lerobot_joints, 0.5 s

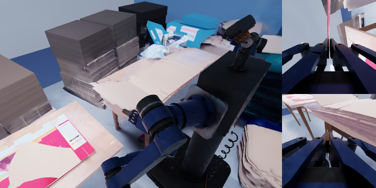R joints -76 34 -132 -65 49 106, 242 -197 37, 61 61 -50, 71 -70 1, 0. L joints 74 72 -100 72 113 -3, 359 279 184, 98 16 8, 1 39 -92, 2. Camera -173 690 887, 53 -55 -65, -71 -70 0
{"right_j1.pos": -76.4, "right_j2.pos": 33.8, "right_j3.pos": -131.9, "right_j4.pos": -65.2, "right_j5.pos": 48.8, "right_j6.pos": 106.1, "right_grip.pos": 0, "left_j1.pos": 73.7, "left_j2.pos": 72.1, "left_j3.pos": -99.6, "left_j4.pos": 71.7, "left_j5.pos": 112.6, "left_j6.pos": -3.2, "left_grip.pos": 2}

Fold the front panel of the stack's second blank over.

{"right_j1.pos": -75.8, "right_j2.pos": 33.3, "right_j3.pos": -132.4, "right_j4.pos": -64.6, "right_j5.pos": 48.2, "right_j6.pos": 106.1, "right_grip.pos": 0, "left_j1.pos": 74.0, "left_j2.pos": 59.0, "left_j3.pos": -122.6, "left_j4.pos": 81.8, "left_j5.pos": 113.6, "left_j6.pos": 34.7, "left_grip.pos": 0}
